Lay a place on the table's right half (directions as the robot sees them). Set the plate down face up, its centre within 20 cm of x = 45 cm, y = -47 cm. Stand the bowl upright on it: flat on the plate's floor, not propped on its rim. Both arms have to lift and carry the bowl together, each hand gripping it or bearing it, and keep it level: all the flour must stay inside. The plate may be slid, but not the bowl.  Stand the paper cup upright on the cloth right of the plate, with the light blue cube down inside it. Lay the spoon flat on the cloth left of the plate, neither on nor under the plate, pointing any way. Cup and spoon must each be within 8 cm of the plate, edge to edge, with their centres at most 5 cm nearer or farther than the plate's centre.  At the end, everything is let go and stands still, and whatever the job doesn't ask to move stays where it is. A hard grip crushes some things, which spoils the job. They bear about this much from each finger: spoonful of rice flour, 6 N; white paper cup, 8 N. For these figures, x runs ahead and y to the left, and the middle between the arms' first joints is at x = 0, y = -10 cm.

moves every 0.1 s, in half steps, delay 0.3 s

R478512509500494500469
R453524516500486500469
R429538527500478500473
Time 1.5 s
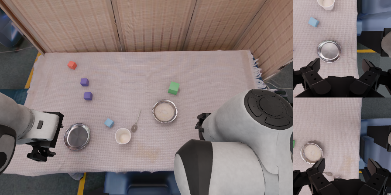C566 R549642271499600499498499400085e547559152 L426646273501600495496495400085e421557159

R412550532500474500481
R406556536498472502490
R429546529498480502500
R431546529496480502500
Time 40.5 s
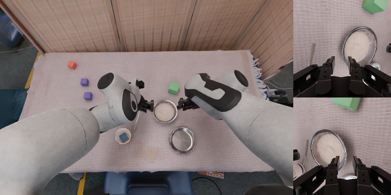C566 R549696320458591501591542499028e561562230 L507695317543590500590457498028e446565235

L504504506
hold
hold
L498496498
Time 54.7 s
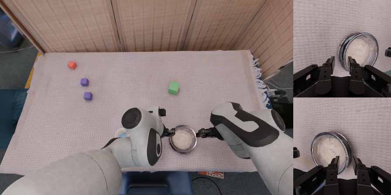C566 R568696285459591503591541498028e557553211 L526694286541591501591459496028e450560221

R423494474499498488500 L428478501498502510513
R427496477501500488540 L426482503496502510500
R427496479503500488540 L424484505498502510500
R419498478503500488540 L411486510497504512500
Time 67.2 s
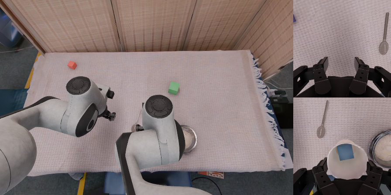C566 R513680285499600499600501499070e534551191 L455690307499600501595501470054e431554218

R597492490 L577530514
R578492492 L565526513
R582492492 L567528513
R585492490 L569530513
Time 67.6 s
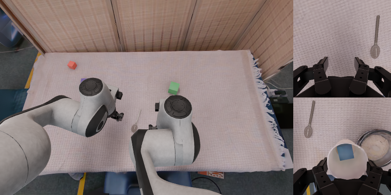C566 R525680285499600499600501499070e535551189 L463693307499600501595501470054e434556221

R597492490 L577530514
R581492490 L565526513
R587494490 L567528513
R591494490500498494500 L569530513
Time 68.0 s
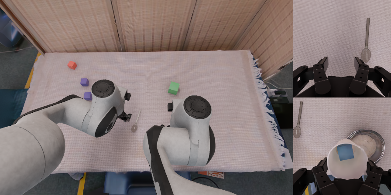C566 R536680285498600499600502499070e536551188 L471695307499600501595501470054e437557224

R603494491500498494500 L575532513
R584494492500498494500 L563528513
R586496492500498494500 L557526513
R588496492500496494500 L549524512
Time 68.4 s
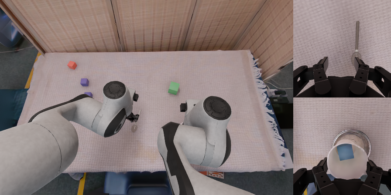C566 R548680285497600500600503498070e538550188 L480698307499600501595501470054e441559227

R598498492500496494500 L547522514
R580500494 L540518512
R584504496 L532516511
R586508500 L522514511
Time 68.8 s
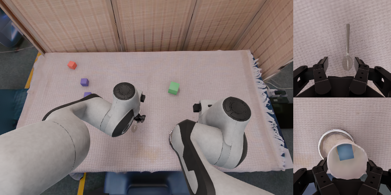C566 R558679284498600500600502498070e539550189 L486700307499600501595501470054e444561229

R598510502 L516512511
R582510508 L514510511
R572534511 L514510511
R559556515 L514508509
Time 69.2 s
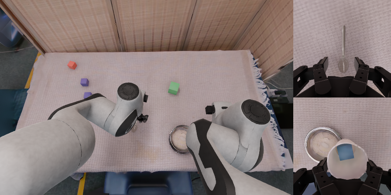C566 R570679282499600500600501498070e541550189 L489701307499600501595501470054e445562230

R551570514 L510508506
R543566514 L504504504
R533562514
R523554515
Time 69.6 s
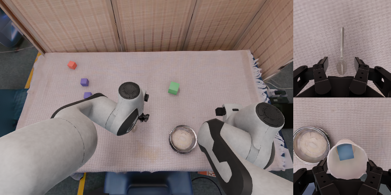C566 R580683281499600501600501498070e545550194 L491702308500600500596500471054e446563231

R517546517 L496496498
R515538515 L498496498
R515532515 L498496496
R515526515 L498496496
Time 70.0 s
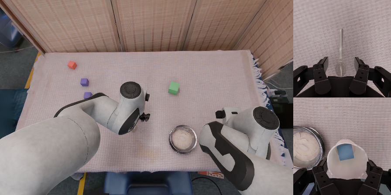C566 R583691281499600500600501498070e550551201 L491703309500600500596500472054e447564232

R515524515 L498496496
R513524515 L498496496
R513526515 L498496496
R513522513 L498496496
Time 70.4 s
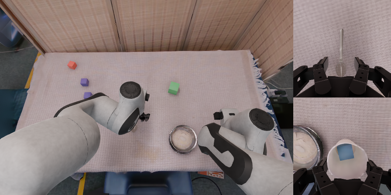C566 R583695281498600500600502499070e553551205 L491703309500600500596500472054e447564232

R513516513 L498496496
R513510513 L498496496
R513506515 L498498496
R513504515 L498498496
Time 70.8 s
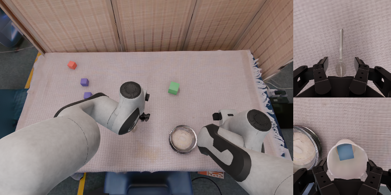C566 R583698281498600500600502500070e555552208 L491703309500600500596500472054e447564232

R511504513 L496498496
R506504508 L496500496
R502504504 L496500496
hold
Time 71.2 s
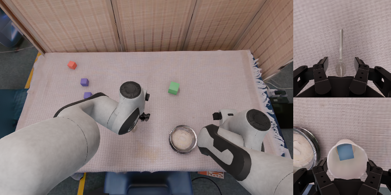C566 R585699282500600500600500500070e556552209 L491702309500600500596500472054e447564232

hold
hold
hold
hold
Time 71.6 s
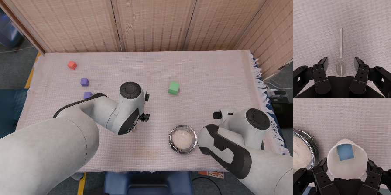C566 R585700283500600500600500499070e557553210 L491702308500600500596500471054e447564231

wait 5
R500496500500500500515 L506524500
R500496498500500500515 L510550500498498500500
R500498498500500500512 L510564500
R500498498 L512574503
R500478498 L516570509
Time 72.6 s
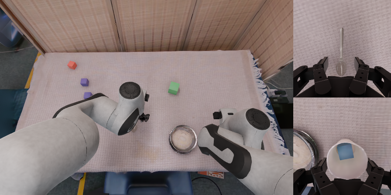C566 R585700283500600500600500499078e557553210 L491702308500600500596500471054e447564232

R500458498 L517560513
R504432496 L519542515
R508412494 L521528517504500496500
R532416493 L521518519506500496500
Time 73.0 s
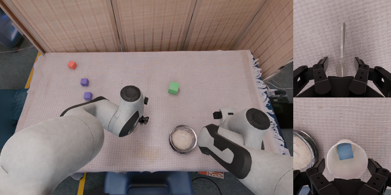C566 R586699283500600501600500499085e556553209 L489710306498600498596501472054e449566235

R554428492 L521516517506500496500
R572444491498498506500 L519516517
R560466491498498508500 L519516515
R562478491496498508500 L517516513502500498460
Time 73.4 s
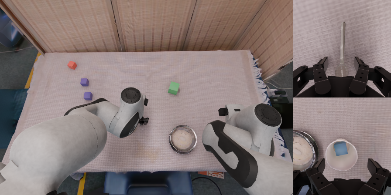C566 R588690284502600501600498499085e552551203 L490712306499600498596501473054e450568236

R558484493496498508500 L512514509502500498460
R552488494496498508500 L508508506500500500460
R536494498496498506500 L502504502500500500460
R500500500500500500500 L500500500500500500470
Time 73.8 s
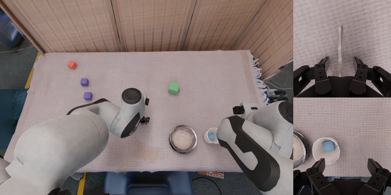C566 R599683283503600502600497498085e552550199 L491713307500600499596500472050e451569237

R500500500 L500500500500500500480
R496502500 L500500498500500500490
L500500498500500500491
L498500498500500500491
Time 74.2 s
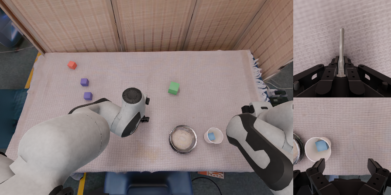C566 R605680283503600502600497497085e553550199 L492714308500600500596500472010e451569238

L498500498500500500491
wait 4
R500502496
R502502496
R500502496
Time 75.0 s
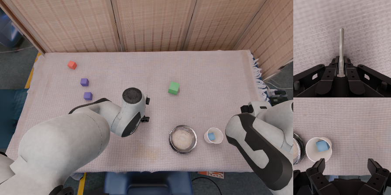C566 R605680283503600502600497498085e553550199 L492714309500600500596500472009e451569238

hold
hold
hold
hold
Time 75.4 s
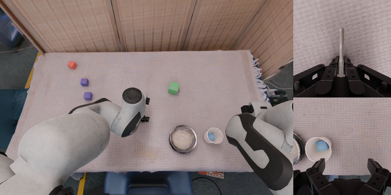C566 R605680283503600502600497498085e553550199 L492714309500600500596500472009e451569238

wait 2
L498484498
L500468496500496500491
L523446473500486500491
L546426450500478500491
L565430429498474502491
L570442415498474502491
L566458413496476504491
L541472434496482504491
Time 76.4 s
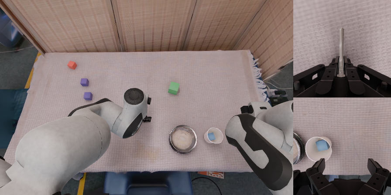C566 R605680283503600502600497498085e553550199 L496710306501600501597499477009e452568235

L537480440496482504491
L537484442498480504491
L541484442498480504491
L541484444498482504491
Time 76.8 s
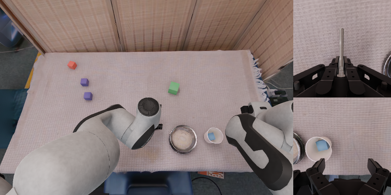C566 R605680283503600502600497498085e553550199 L508707295501600501599499486009e454565229

L530494455500484504491
L519504469500488504491
L509510480500490504491
L505514488500492502491
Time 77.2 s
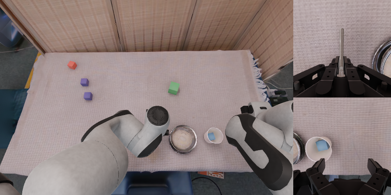C566 R605680283503600502600497498085e553550199 L515707287501600500600499493009e457565226

L506516494500492502491
L508514496502494502491
L508514498502494500491
L508512502
